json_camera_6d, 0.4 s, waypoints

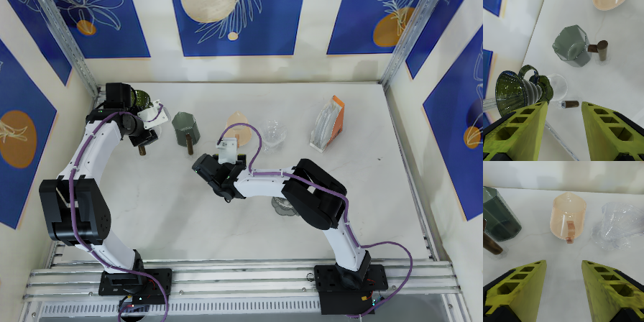R -34 -14 1042, 9 -47 88, 100 1 -9, 48. L -289 -102 981, 13 -4 99, 47 88 -3, 45. Camera 967, -1 -51 -86
{"right": {"position": [-0.034, -0.014, 1.042], "rotation": [-0.035, -0.884, -0.466, 0.996, 0.009, -0.092], "gripper": 0.048}, "left": {"position": [-0.289, -0.102, 0.981], "rotation": [0.870, -0.473, -0.136, 0.474, 0.880, -0.030], "gripper": 0.045}}

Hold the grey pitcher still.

{"right": {"position": [0.032, -0.029, 1.019], "rotation": [0.058, -0.817, -0.574, 0.980, 0.156, -0.124], "gripper": 0.048}, "left": {"position": [-0.246, -0.103, 0.977], "rotation": [0.643, -0.667, -0.375, 0.743, 0.662, 0.097], "gripper": 0.046}}
